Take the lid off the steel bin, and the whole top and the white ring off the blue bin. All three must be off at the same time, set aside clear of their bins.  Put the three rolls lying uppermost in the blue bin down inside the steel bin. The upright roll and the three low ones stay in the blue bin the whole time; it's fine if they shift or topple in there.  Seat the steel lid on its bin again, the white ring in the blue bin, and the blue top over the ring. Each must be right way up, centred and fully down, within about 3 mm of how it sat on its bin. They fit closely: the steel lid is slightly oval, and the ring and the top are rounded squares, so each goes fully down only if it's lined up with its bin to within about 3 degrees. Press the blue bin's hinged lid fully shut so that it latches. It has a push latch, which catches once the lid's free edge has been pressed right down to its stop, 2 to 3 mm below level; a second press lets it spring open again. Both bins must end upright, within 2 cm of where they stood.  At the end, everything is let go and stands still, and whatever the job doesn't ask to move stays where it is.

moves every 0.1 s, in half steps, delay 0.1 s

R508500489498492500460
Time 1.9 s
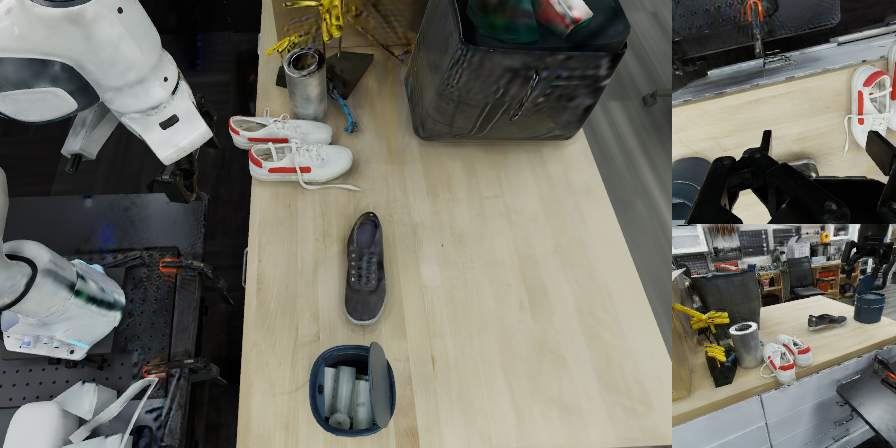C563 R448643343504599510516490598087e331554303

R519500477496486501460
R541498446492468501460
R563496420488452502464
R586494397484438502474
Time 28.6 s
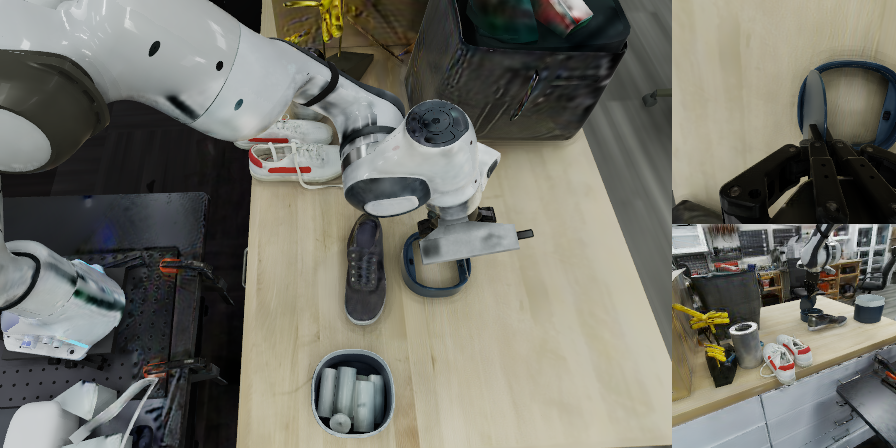C563 R555682331531595499405531494004e432566323

R507504503506502499497
R507504503506502499497
R507504503
R505504503
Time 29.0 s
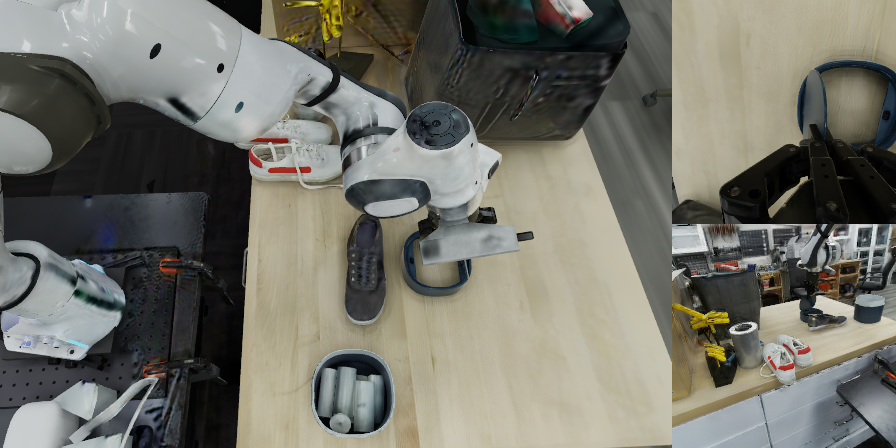C563 R556682331532595500405532496004e433566322

hold
hold
hold
hold
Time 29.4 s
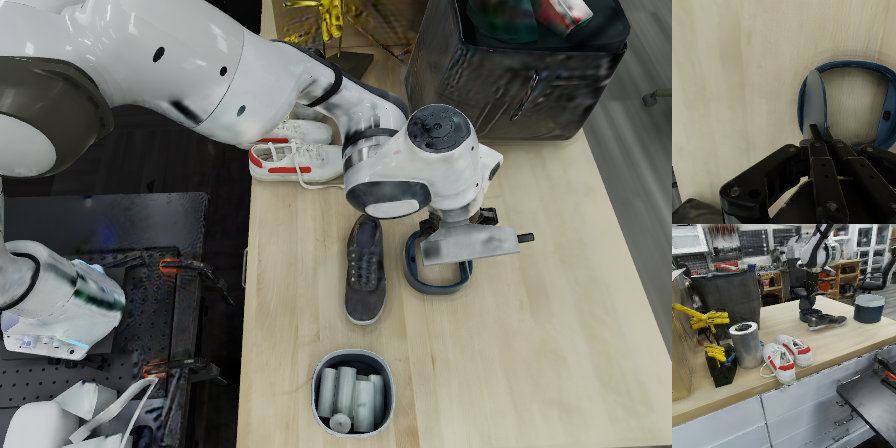C563 R556683332532595501405532496004e433567322

hold
hold
R498500498500498500527
R498500498500500500527
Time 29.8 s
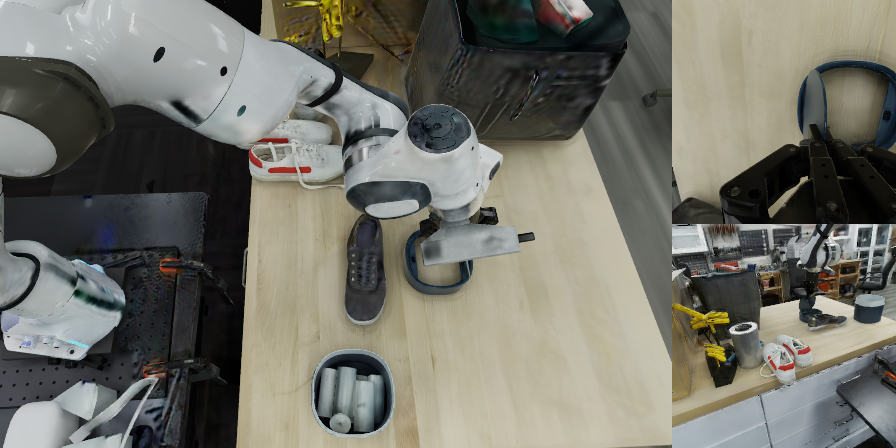C563 R556683332532595501405532496005e433567322

R498500498500500500525
R498498498500500500516
R498498498500500500507
hold
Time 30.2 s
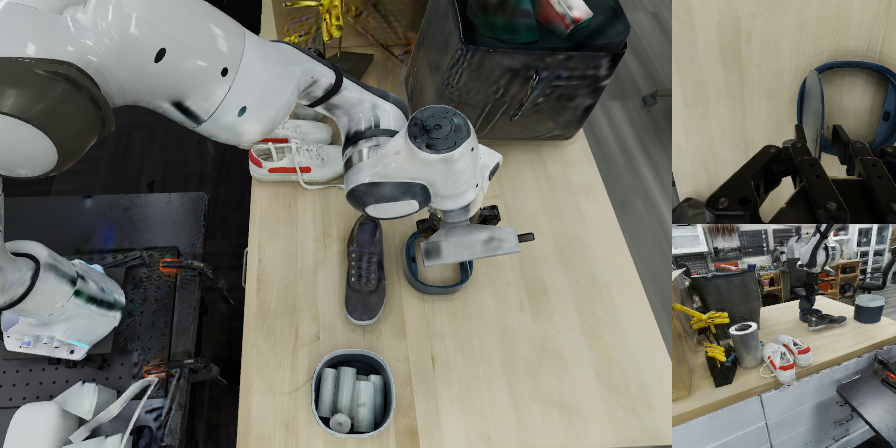C563 R556683332532595501405532495031e433567322

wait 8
R494480501
R490462499
R480426499
R465398495
R442408476499500506500
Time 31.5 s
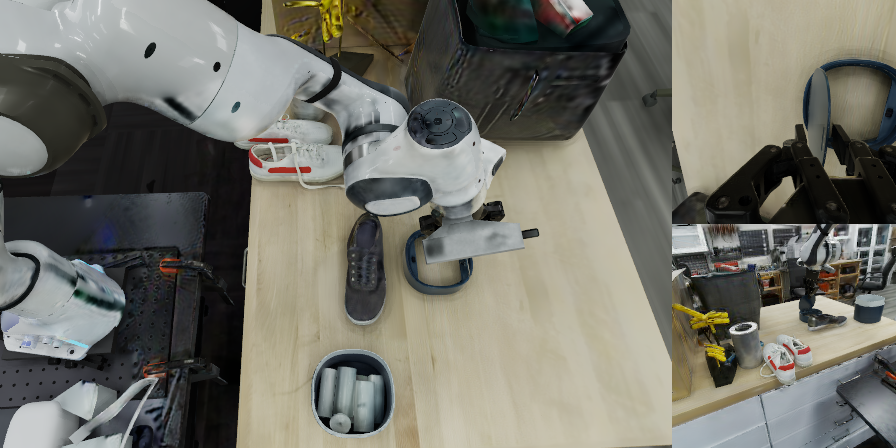C563 R557678332534594502406534496030e431565321

R421430457498502512500
R393470420497502519500
R375502393495502523500
R360512371496502525500
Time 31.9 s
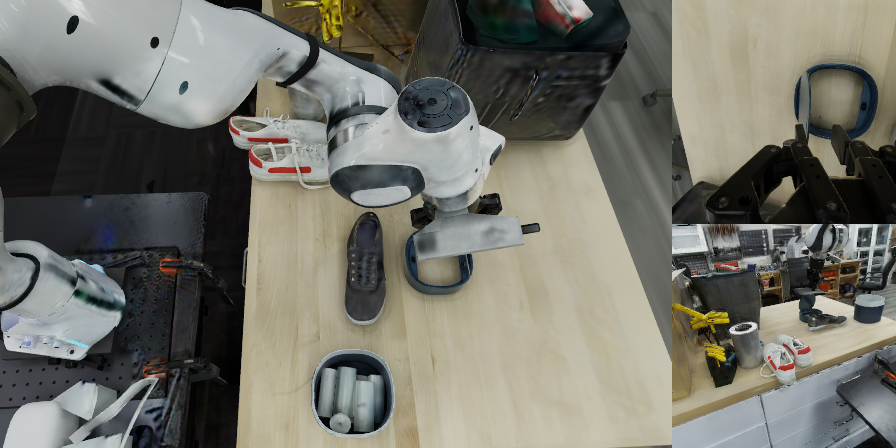C563 R549668327531595503405531496030e423557317

R351512362496502525500
R345500363496502527500
R343492367498500527500
R344486371498500527500
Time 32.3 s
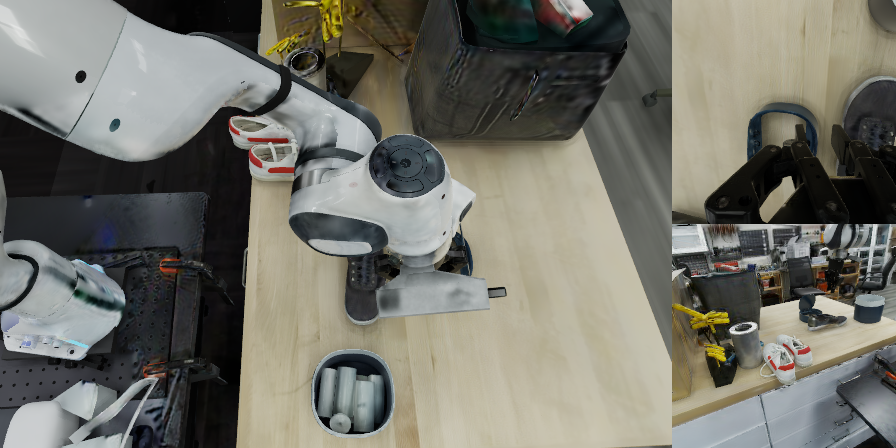C563 R531671306520598501402520497030e415551311

R344484371498500525500
R346484373498502525500
R346484373499502524500
R353484380499502524500
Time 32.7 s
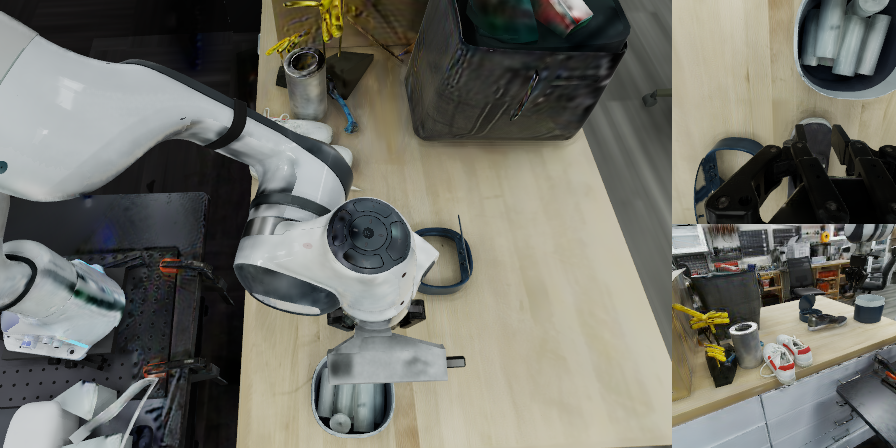C563 R511670286508600500400508498030e405546304

R362484385499502524500
R388486411501500520500
R412488434500500516500
R442492464499500510500
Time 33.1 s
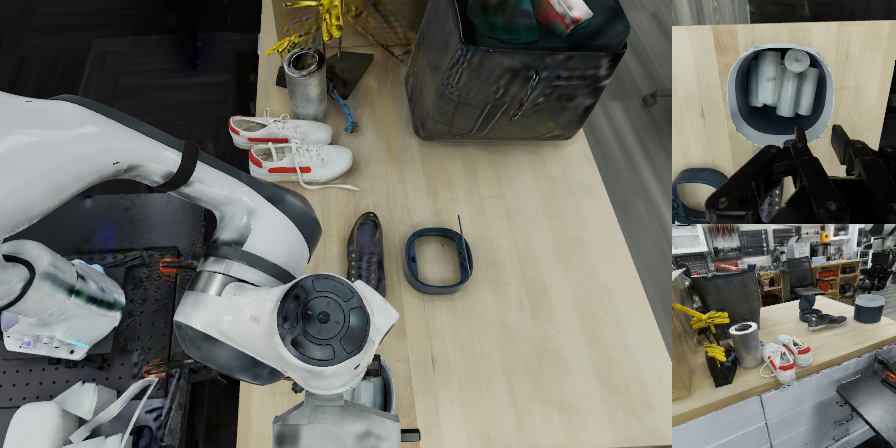C563 R494669270499600501400499498030e397544300

R463494483499500508500
R475494494499500506500
R481494495
R481494495
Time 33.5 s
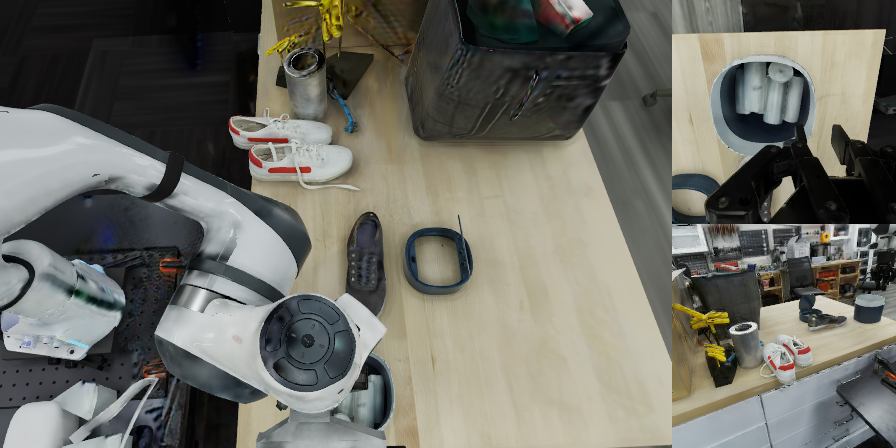C563 R491668267497600501400497498030e395543299

R481494495
R485494494
R492494497
R496496501
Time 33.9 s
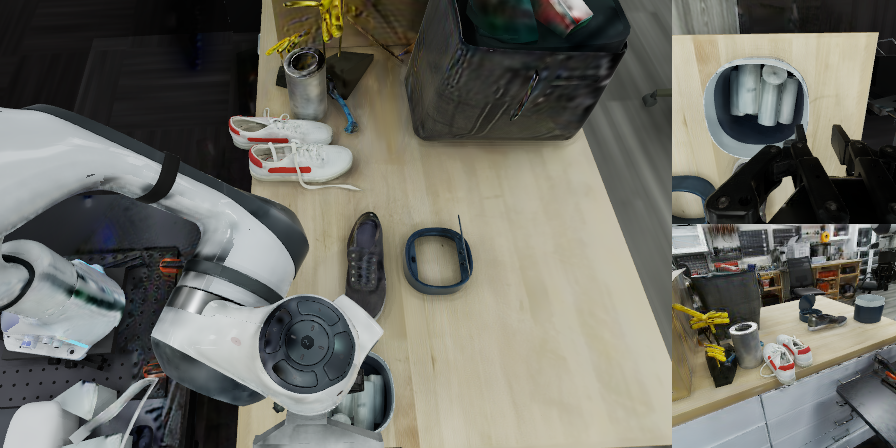C563 R489668266495600501400495498030e394543299

hold
R501502504
hold
hold
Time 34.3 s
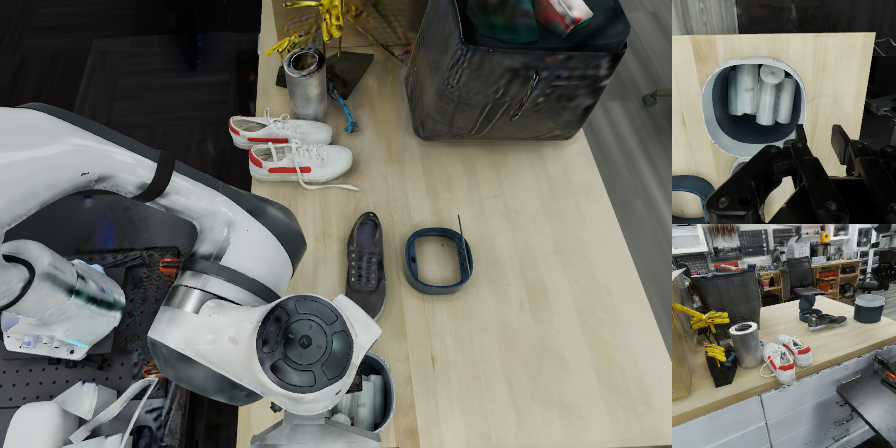C563 R488667266494600501400495498030e393543299

hold
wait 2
R504514499500502500500
R506528501500504500500
R508554501500508500500
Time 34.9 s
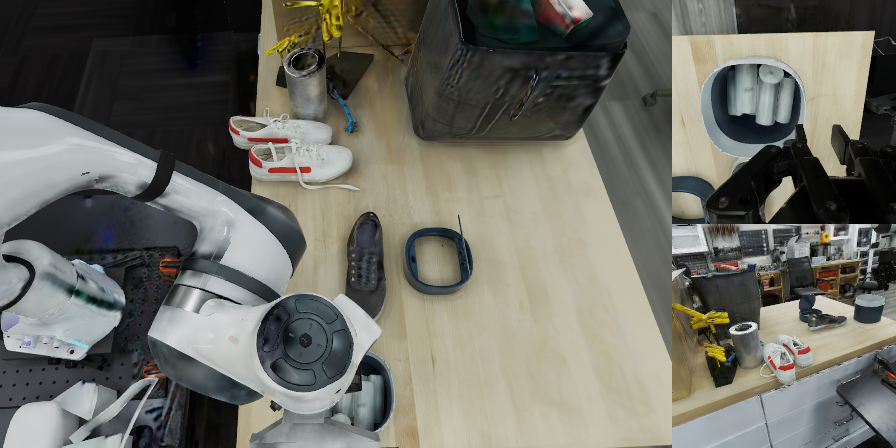C563 R488668267494600501400494499030e394543299

R512576502500510498500
R512586502500508498500
R512586502
R514568500
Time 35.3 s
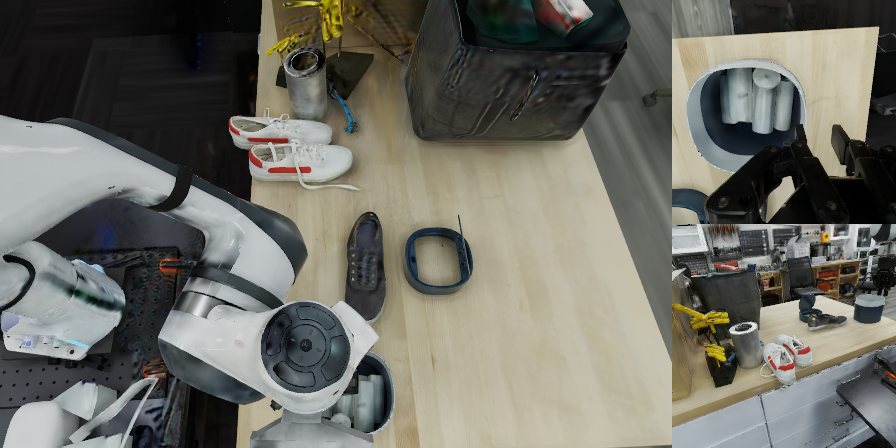C563 R487676267494600500400494502030e398544299

R514552502
R516538502
R514532502
R515524504
